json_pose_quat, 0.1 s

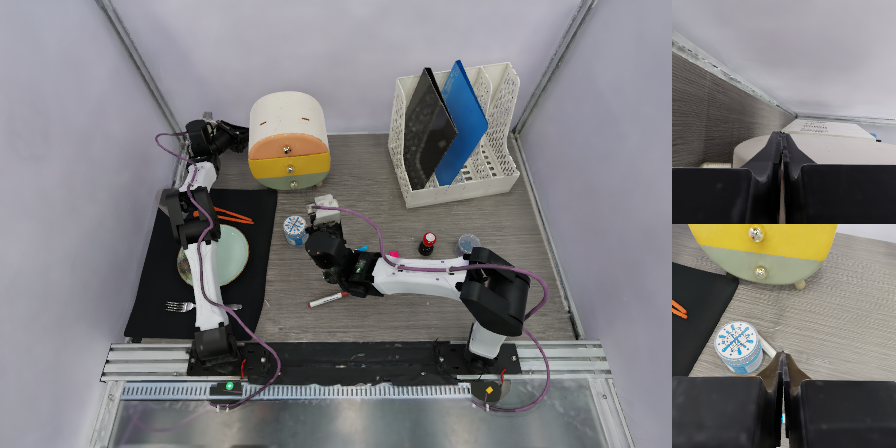R 296 71 181, 94 25 -22, 26 -97 2, 0. L 688 298 94, 81 -55 -19, 10 -20 98, 0. Camera -160 8 963, 50 3 -87, 0 -100 -3
{"right": {"position": [0.296, 0.071, 0.181], "rotation": [0.072, -0.774, -0.108, -0.619], "gripper": 0.000}, "left": {"position": [0.688, 0.298, 0.094], "rotation": [0.544, 0.700, 0.325, 0.330], "gripper": 0.000}}

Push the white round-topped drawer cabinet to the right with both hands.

{"left": {"position": [0.654, 0.281, 0.121], "rotation": [0.536, 0.688, 0.330, 0.362]}}
